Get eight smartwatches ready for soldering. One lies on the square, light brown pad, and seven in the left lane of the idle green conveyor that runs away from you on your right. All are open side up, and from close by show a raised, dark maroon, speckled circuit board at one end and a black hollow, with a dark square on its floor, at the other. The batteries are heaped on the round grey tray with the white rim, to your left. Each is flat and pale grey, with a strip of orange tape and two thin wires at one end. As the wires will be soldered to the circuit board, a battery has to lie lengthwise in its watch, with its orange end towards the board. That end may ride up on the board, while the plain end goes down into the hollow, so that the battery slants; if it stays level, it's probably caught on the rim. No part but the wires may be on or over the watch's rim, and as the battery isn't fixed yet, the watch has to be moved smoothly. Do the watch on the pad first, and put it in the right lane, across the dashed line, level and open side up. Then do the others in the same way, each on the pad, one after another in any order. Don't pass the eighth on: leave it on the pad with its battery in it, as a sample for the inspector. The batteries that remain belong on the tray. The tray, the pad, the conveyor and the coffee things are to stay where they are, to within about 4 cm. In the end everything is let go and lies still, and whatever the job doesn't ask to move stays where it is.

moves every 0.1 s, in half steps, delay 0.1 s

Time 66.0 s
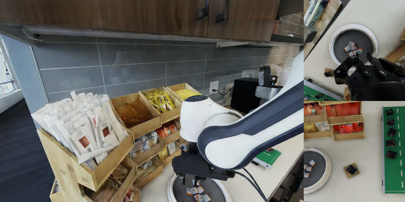C519 R527616336500600500403500525038e610487280

R514498492497448503500
R525498488493416505500
R535498484494392507500
R535498484497414508500
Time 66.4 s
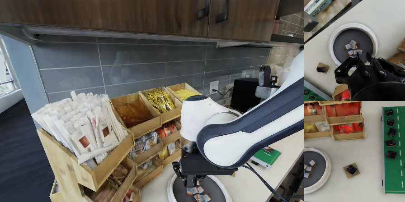C519 R527616336499600497400499496034e610487280

R539496478497408510500
R532494478499430507500
R536492477500416511500
R530492479499434509500
